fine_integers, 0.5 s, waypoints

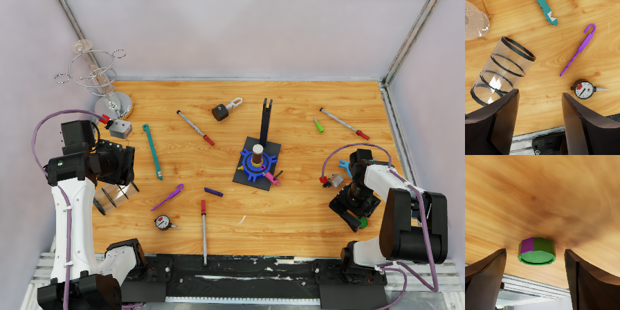R 153 -363 18, -9 -8 -99, 69 -73 -1, 62. L 219 327 204, 56 -15 -82, -26 -97 0, 42. Camera -163 7 962, 50 3 -86, 2 -100 -2
15325,-36327,1764,28800,11487,-1774,6243,21855,32657,20352,28992,-3775,9186,4215

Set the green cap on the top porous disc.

15521,-36339,1366,28608,11664,-1779,6296,21847,32655,20373,28991,-3777,9201,4213
